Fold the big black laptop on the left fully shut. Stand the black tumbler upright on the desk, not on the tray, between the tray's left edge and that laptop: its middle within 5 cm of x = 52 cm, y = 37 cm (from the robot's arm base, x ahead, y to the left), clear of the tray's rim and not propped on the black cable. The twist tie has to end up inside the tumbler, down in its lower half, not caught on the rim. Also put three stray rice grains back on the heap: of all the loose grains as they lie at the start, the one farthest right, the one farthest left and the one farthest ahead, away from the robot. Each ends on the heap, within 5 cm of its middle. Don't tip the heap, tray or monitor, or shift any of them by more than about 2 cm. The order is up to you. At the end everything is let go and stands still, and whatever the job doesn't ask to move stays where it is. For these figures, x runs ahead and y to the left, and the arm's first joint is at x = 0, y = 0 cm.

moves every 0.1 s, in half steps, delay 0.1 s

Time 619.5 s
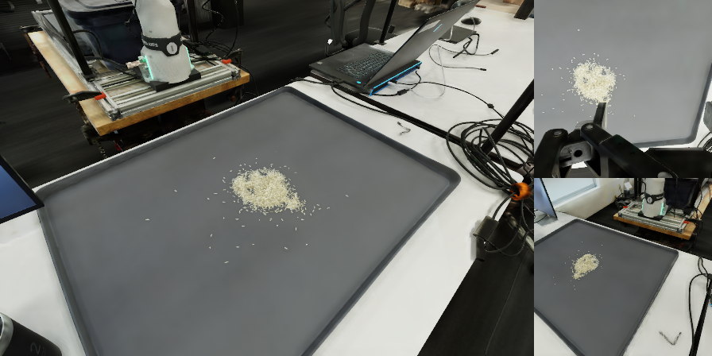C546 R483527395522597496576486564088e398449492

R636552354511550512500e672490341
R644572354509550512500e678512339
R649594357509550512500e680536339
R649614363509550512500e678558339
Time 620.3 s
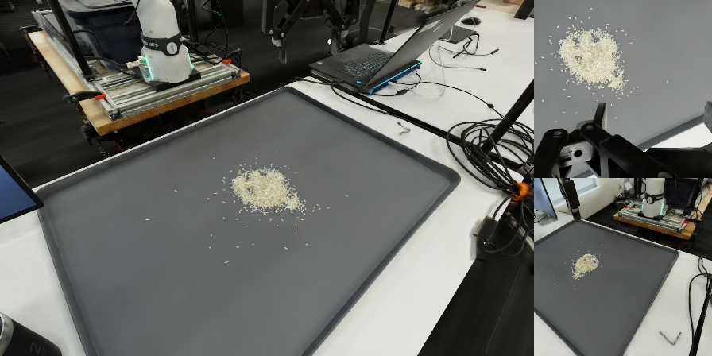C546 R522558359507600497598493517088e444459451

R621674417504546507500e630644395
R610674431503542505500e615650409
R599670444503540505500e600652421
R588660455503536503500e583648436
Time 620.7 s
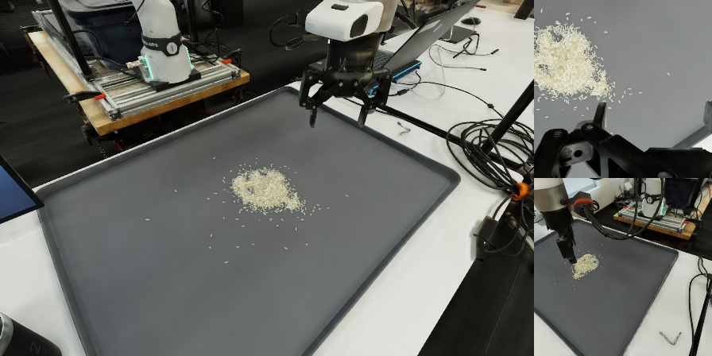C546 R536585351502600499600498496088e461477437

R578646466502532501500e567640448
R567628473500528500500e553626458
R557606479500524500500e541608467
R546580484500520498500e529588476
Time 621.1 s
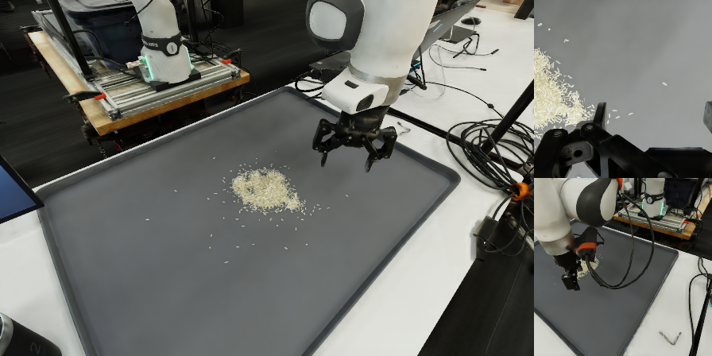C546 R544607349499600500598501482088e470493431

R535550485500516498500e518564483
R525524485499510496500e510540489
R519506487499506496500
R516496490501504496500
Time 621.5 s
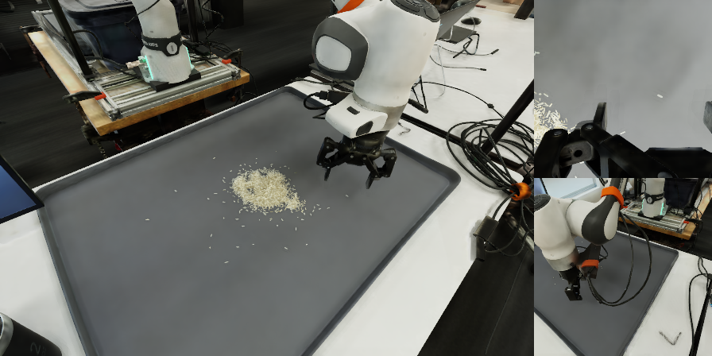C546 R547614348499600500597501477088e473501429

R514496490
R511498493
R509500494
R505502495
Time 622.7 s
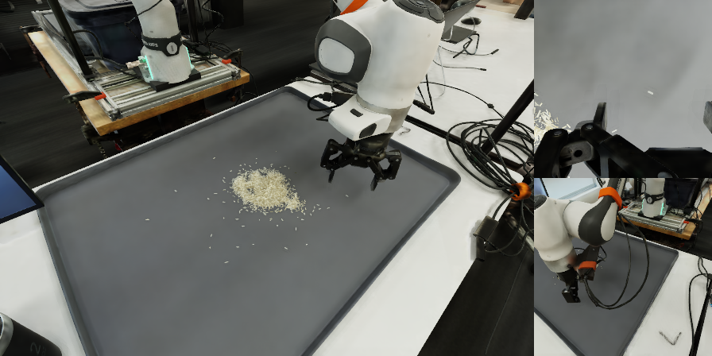C546 R549614347501600500597500476088e473503428

R500512502500500500460
R502524501498500500460
R502532501498500500460
R504534499498500500460
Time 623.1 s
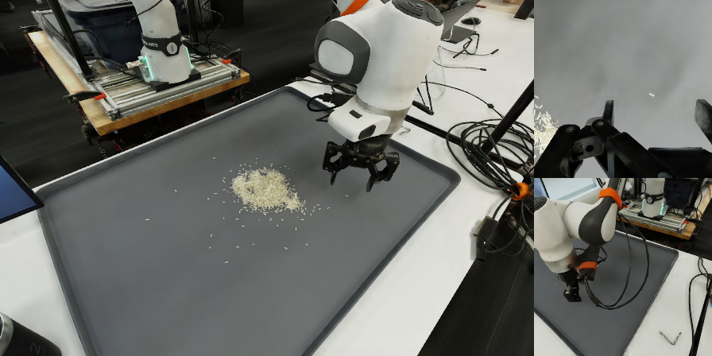C546 R548616348500600501597500476066e473504428

R507530496498500500460
R509526494496500499467
R510520491496500499476
R508518492496500499485
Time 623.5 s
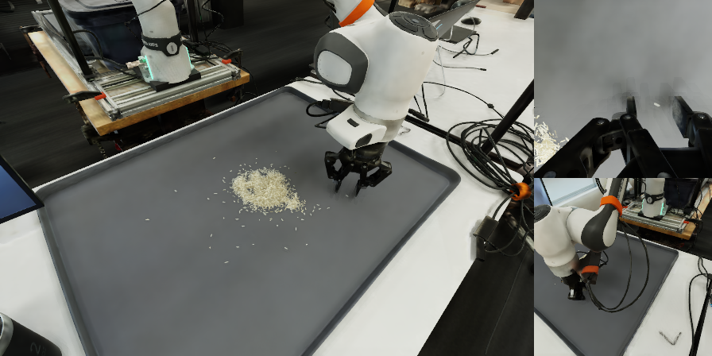C546 R548619348499600502597501475034e473506428

R508516492495500497494
R508514492
R508514492
R508510492
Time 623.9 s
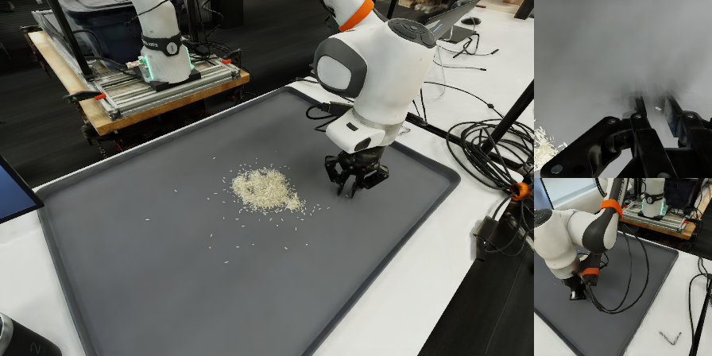C546 R548621349499600502597502475024e474507427

R508508492
R508508492
R508508492
R508508492
R508508492
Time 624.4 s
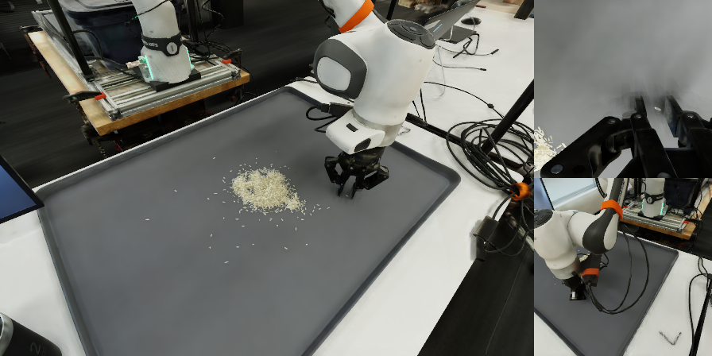C546 R549621348499600501597501475024e474507427

R506508492
R505506495
R503506497
R501506498
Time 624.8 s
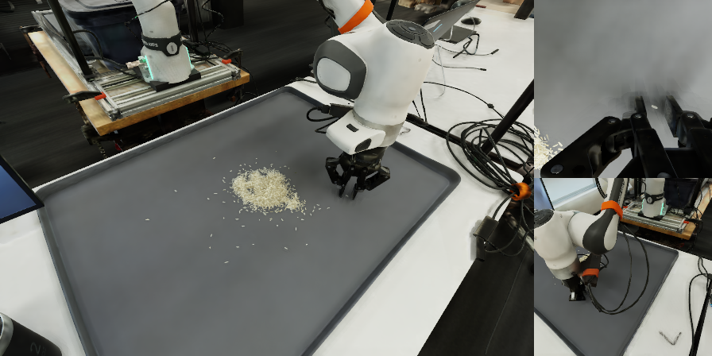C546 R549621348500600500597500475024e474508427

R502506500
R500506500
R500506500
R500506500
R500506500
R500506500
R500506500
R500506500
R500506500
R500506500500500500476
R500506500500500500476
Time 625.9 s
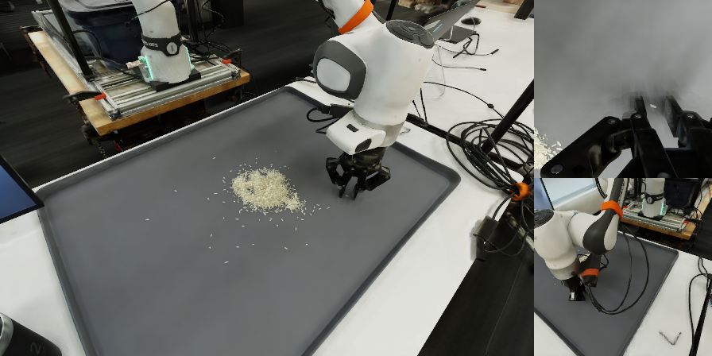C546 R549621347501600500597499475021e474508427

R500506500500500502479
R499500504500500502488
R499500504
R499500504
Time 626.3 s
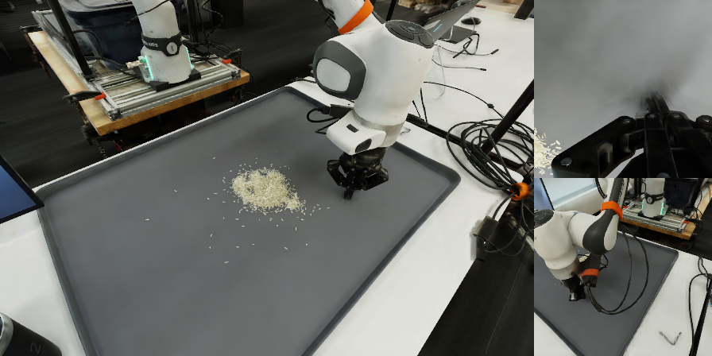C546 R549621347501600500597499475004e474506427

R499500504
R499500504
R499500504
R499500504
R499500504
R489458505500498502496
R481414507500496502496
R451414508
R415422513500494502496
R383440518503494503496
R397458518503492503496
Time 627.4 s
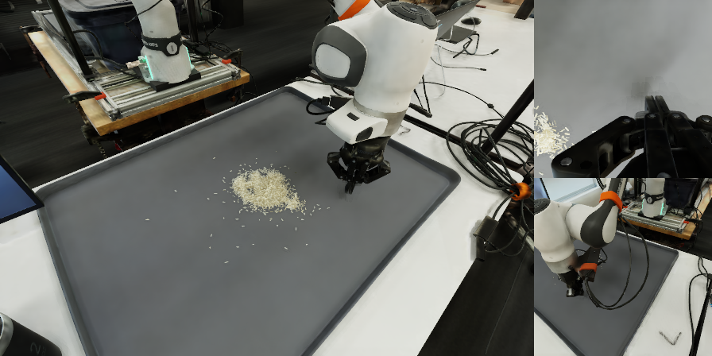C546 R545615347501600499597499475004e472501428

R392466521502492501496
R390470524502490501496
R381470526502490501496
R401468523502490500496
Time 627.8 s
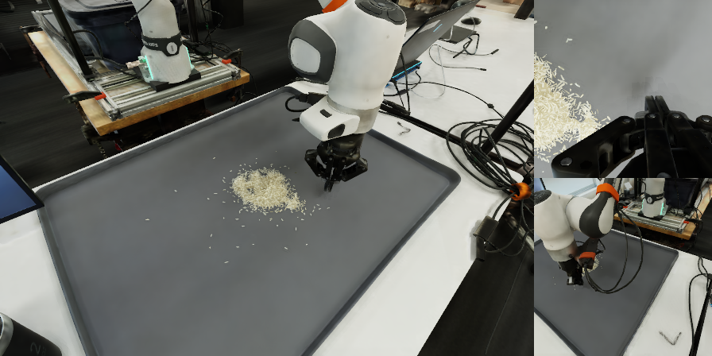C546 R535615347500600499597500475004e468493429

R399466524502490500496
R395466527500490500496
R391466528500490500496
R406466526502490500496
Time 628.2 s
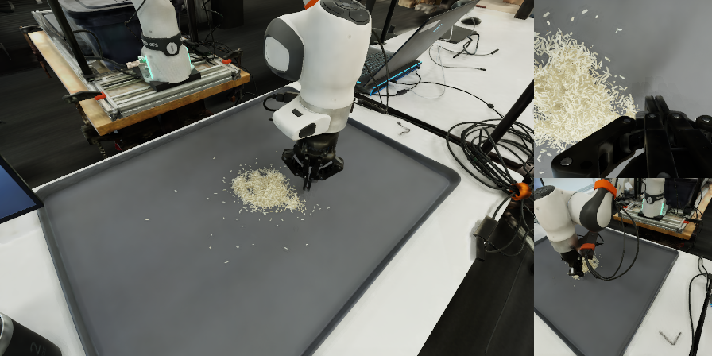C546 R523615348499600499597500477004e464487430

R414474526501490498496
R425480523501490498496
R433484521501492498496
R441486521501492498496
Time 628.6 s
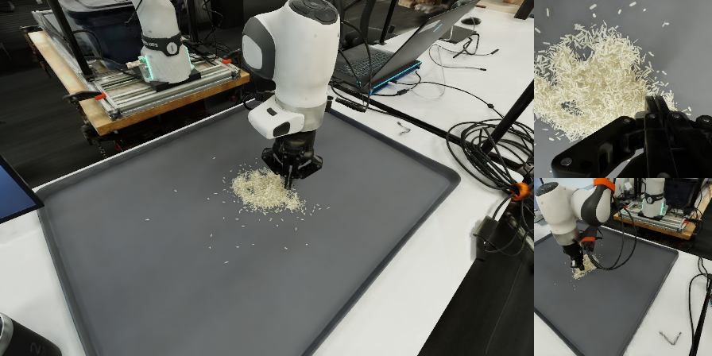C546 R512616349499600499598501478004e460482430

R451484519501492498496
R457480517501492498496
R461478516501492498496
R463476516501492498496
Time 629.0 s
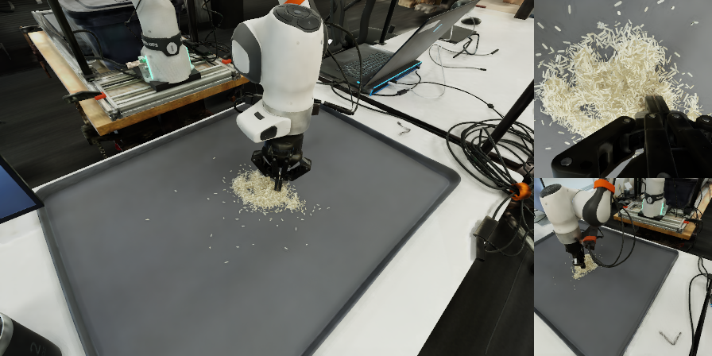C546 R508618350499600499598501479004e459481430

R463478516501492498496
R461480516501492498496
R465480515501494498496
R467480517501494498496
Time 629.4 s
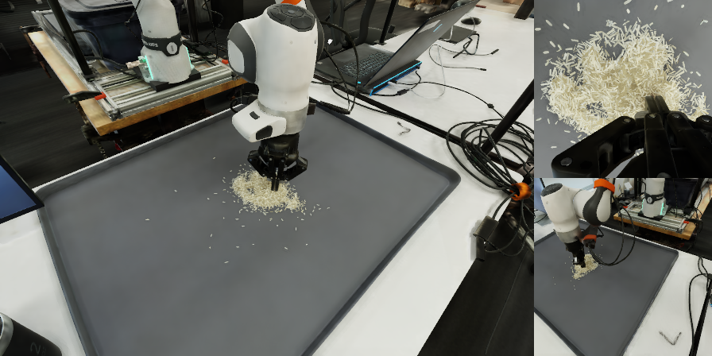C546 R506618350499600499598501480004e458480430

R471480516501494498496
R473480515503494497496
R473480515503494497496
R475480515503494497496
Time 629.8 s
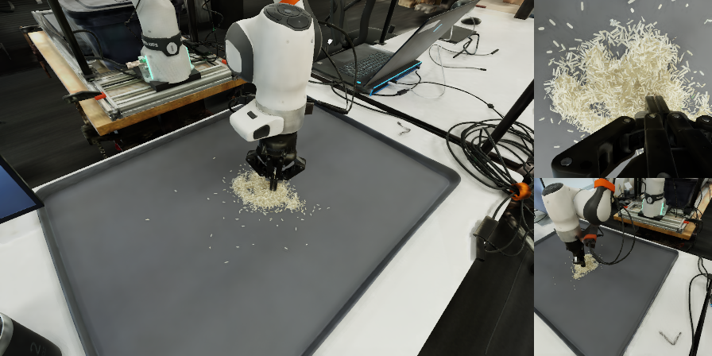C546 R505618350499600499598500480004e458480430

R479480516
R491482513
R501486510
R506494507
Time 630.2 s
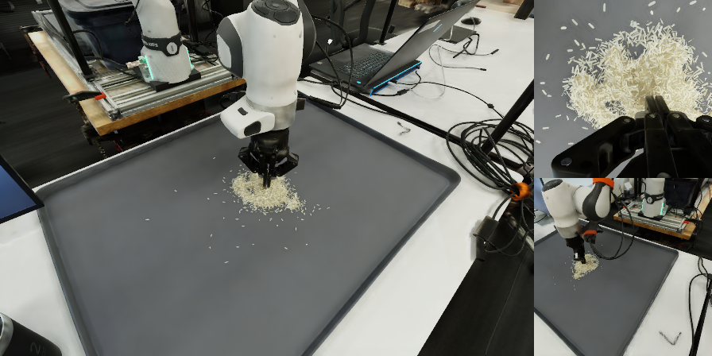C546 R502616352500600500598500482004e456477431

R504500501
R503504497
R501506496
R500506494
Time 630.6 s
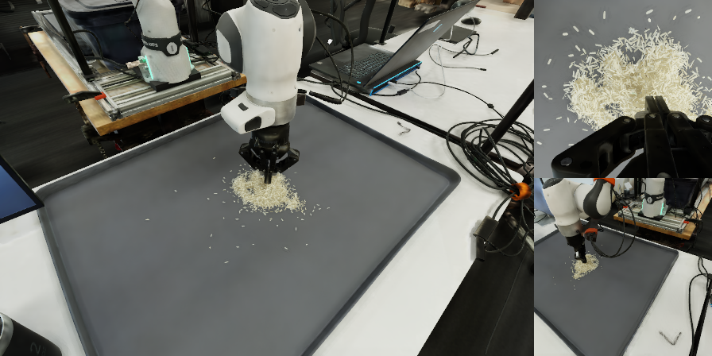C546 R502615353501600500598499482004e455476431

R500506494
R501506496
R501506496
R503506495
R503506495
R503504495
R503504495
R503502495
R503500495
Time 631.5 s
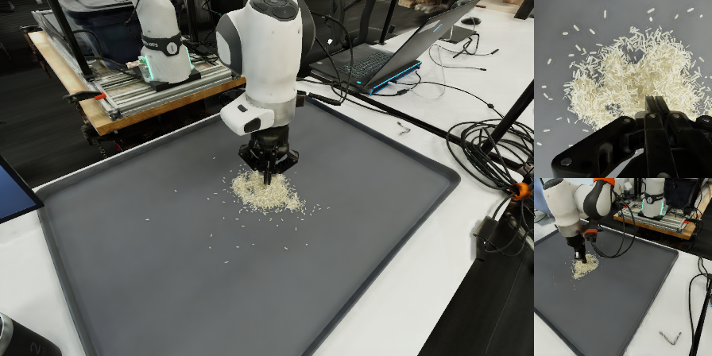C546 R502616353501600500598499482004e455477431

hold
hold
hold
hold
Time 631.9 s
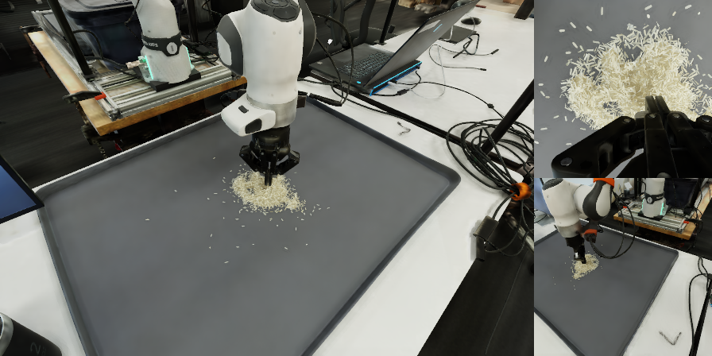C546 R503616352501600500598499482004e455477431

hold
R499496502500500502520
R499494502500500502520
R511476479500498502518
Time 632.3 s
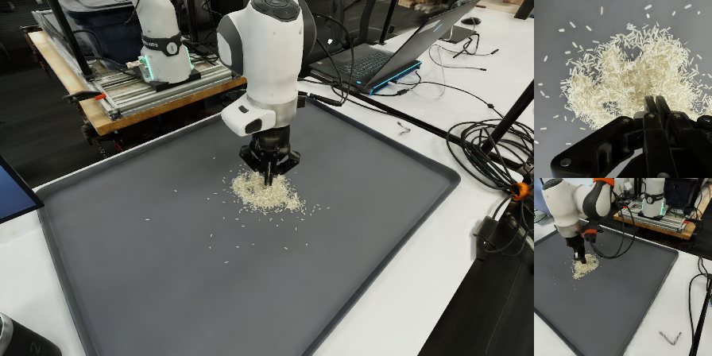C546 R503616352501600500598499482010e455477431

R524456455500494502509
R533462434500492502500
R537476418501490504500
R537496412501490504500
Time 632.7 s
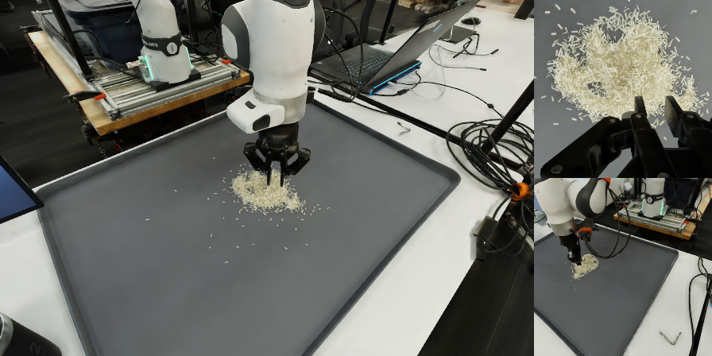C546 R508610345502600499599498484024e456479429

R526510431501492506500
R527518429501492506500
R533516426501492506500
R540512413501490504500
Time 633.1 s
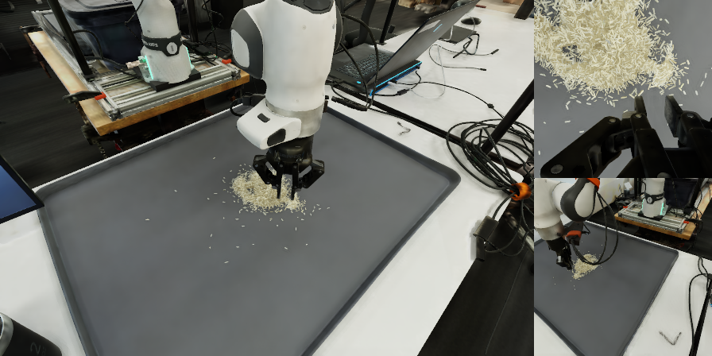C546 R513611335502600499599498487024e458487424

R530508431501492504500
R533512428501492504500
R533514428501492504500
R537514425501492504500
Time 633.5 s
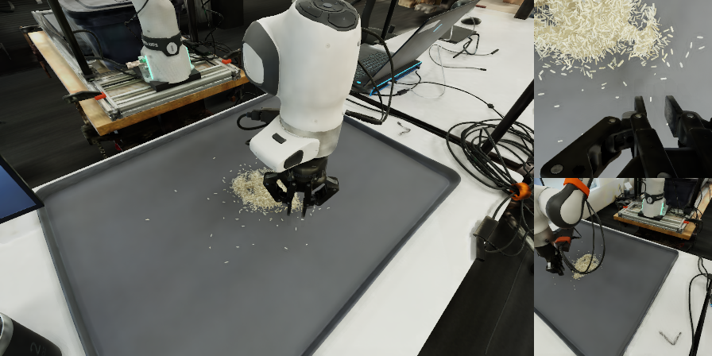C546 R517611325502600500599498489024e460498419

R534514431501492504500
R524526448499494504500
R513534464499496504500
R507536478
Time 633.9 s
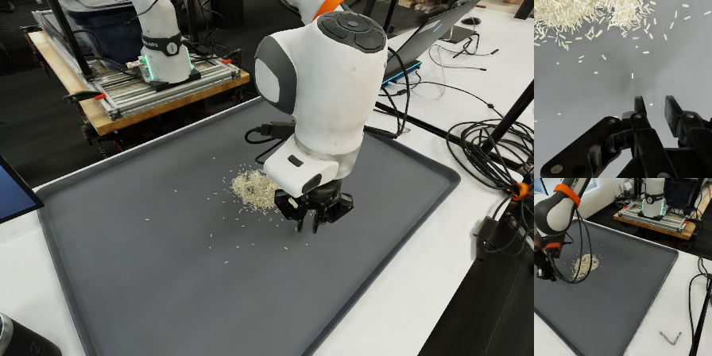C546 R521614318502600500600498491024e461510415

R502532485
R501522489
R500516492
R499508494
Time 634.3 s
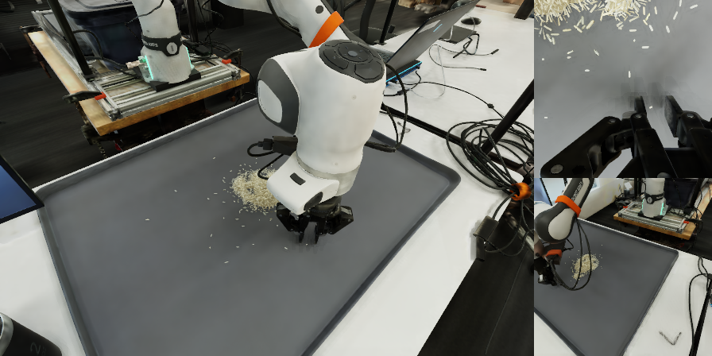C546 R522619316502600500600498491024e461517414

R499506494
R497506497
R497506497
R496508499
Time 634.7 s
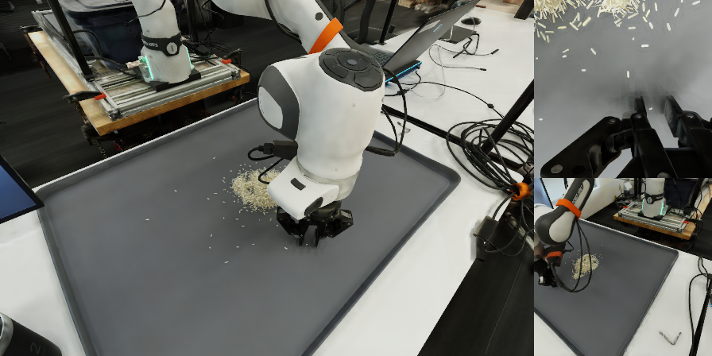C546 R522621316502600500600498491024e461519414

R496504499
R496502499
R496502499
R496502499
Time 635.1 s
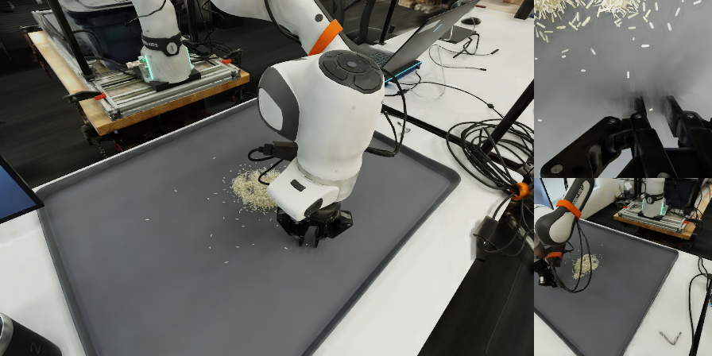C546 R522621316502600500600498492024e461520413

R496502499
R498502499
R498502499
R498502499
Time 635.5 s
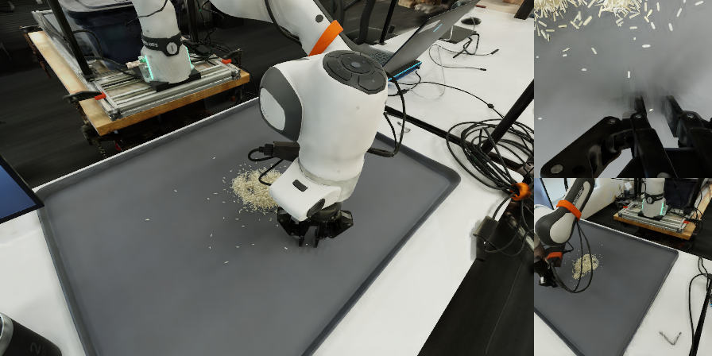C546 R522621316500600500600500493024e461520413

R498502499
R498502499
R498502499
R498502499
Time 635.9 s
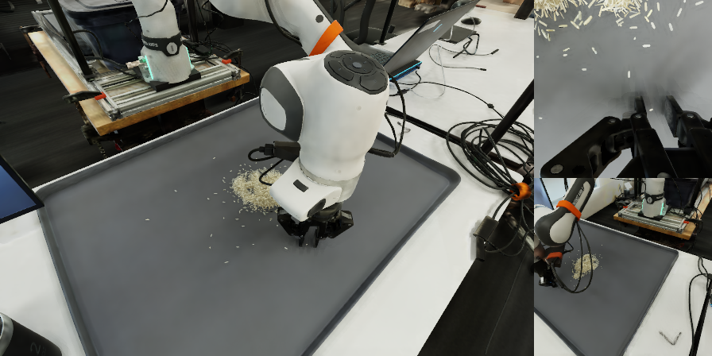C546 R522621316500600500600500493024e461521413

R498502499
R498502499500500500476
R498502499500500500476
R498502499500500500479
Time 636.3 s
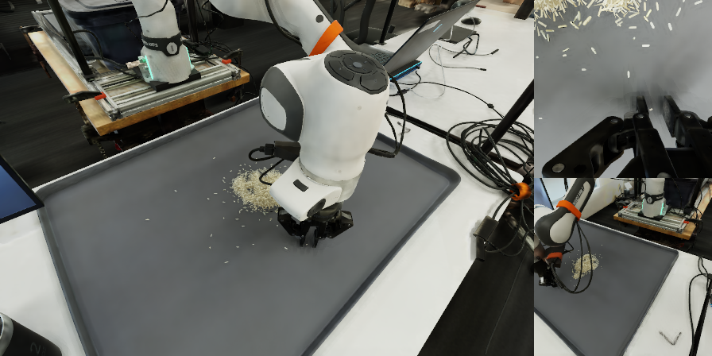C546 R522621316500600500600500492011e461521413

R496502499500500500489
R496502501
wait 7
R495464505
R492424508
R478422535
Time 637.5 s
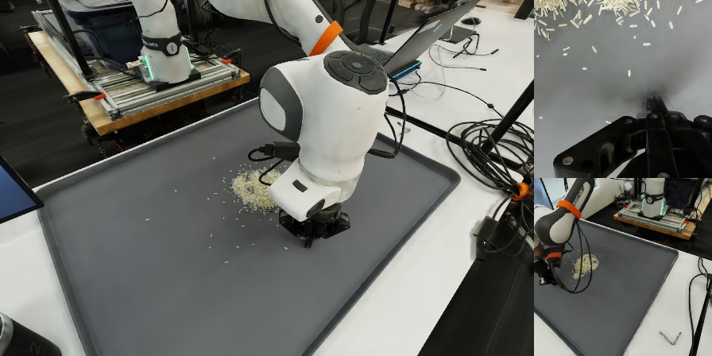C546 R521621315500600500600500492001e461518414

R471424563
R467438581
R462452601
R456462612502494500499
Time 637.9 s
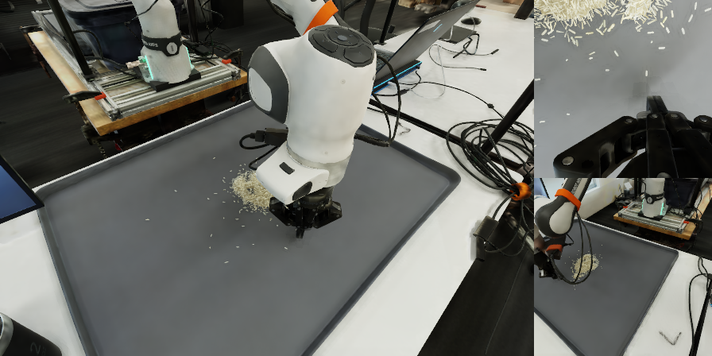C546 R517616319500600500599500490001e460507415

R458466610500494500498
R454468611500494500498
R453468609500494498498
R455466600500492498498
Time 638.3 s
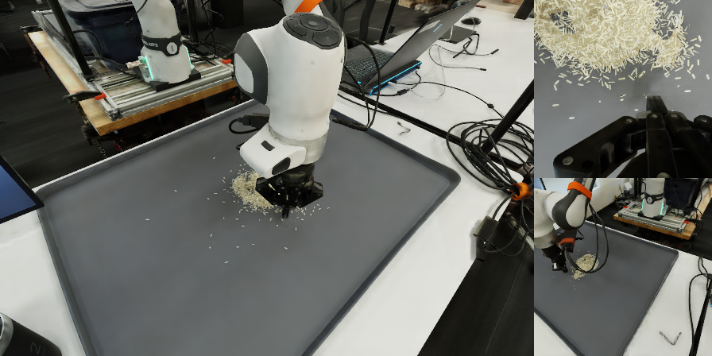C546 R510616331499600501599501489001e458493421

R468466578498492499499
R477470566498494499498
R485478555498494499498
R490482548498494499498
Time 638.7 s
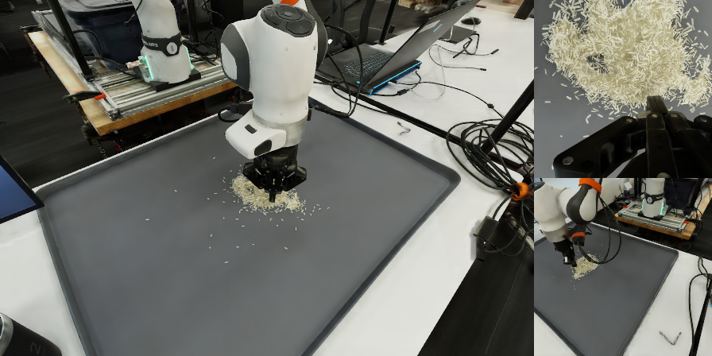C546 R504616342499600501599501490001e456484425

R492484541497494497499
R496482534497494497499
R499480529497494497498
R501480527497494497498
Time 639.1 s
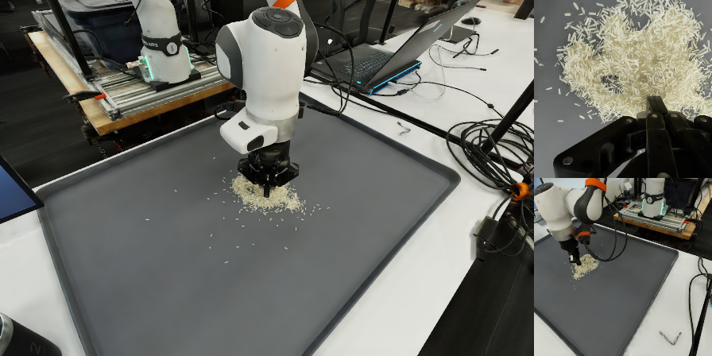C546 R501618345499600501599501490001e455482426

R501482529498494499498
R501484529498494499498
R503486528500494498498
R505484521498494499499
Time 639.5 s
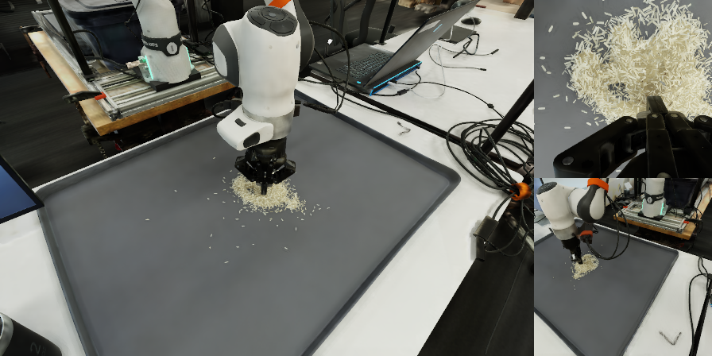C546 R500618347499600501599501490001e455480427

R509482518498494499499
R512482514498494499499
R513480511498494499499
R513480511497494497499
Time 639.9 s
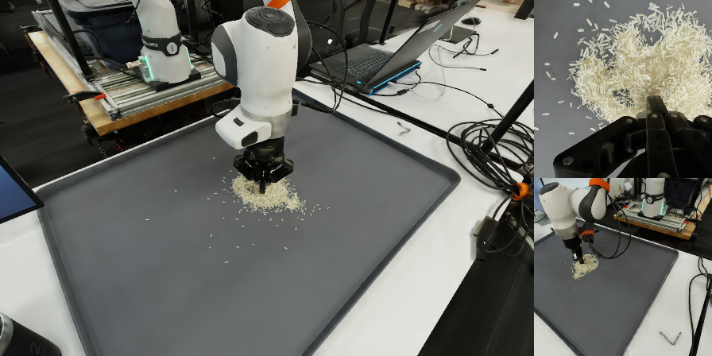C546 R499619349499600501599501490001e455479428

R515478509497494497499
R513480509498494499499
R510482506
R502486501
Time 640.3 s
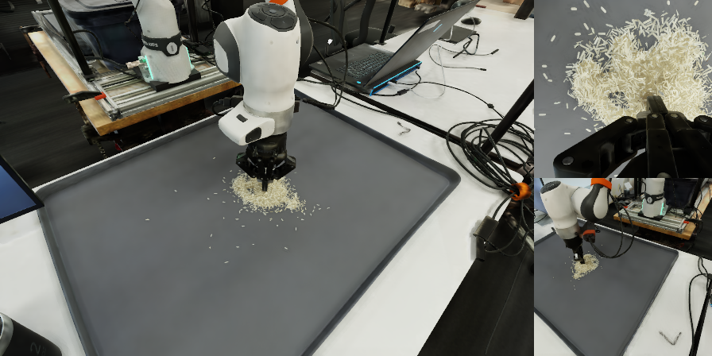C546 R501617350499600500600501492001e455478429

R498494499
R495498497
R498502499
hold
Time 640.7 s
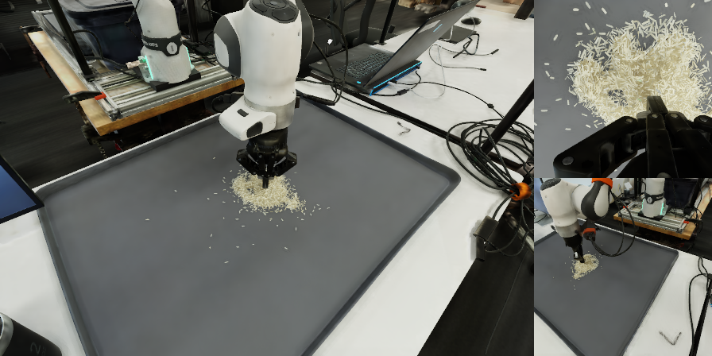C546 R501616350499600499600501493001e455477430

hold
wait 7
R502500500501500498523
R502498500502500500523
R475478490502500500520
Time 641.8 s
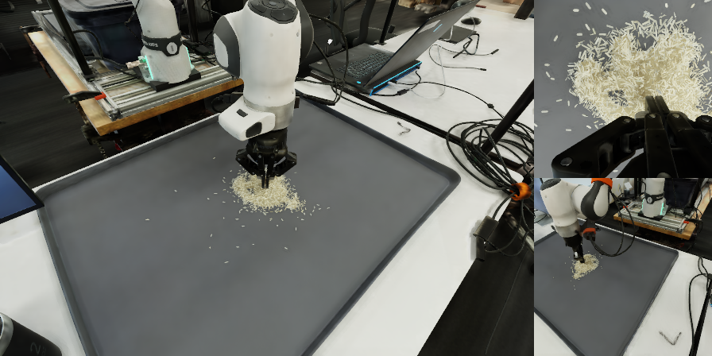C546 R501616350500600499600500493009e454477430

R448458480500500500511
R423460472
R405468475
R396480479
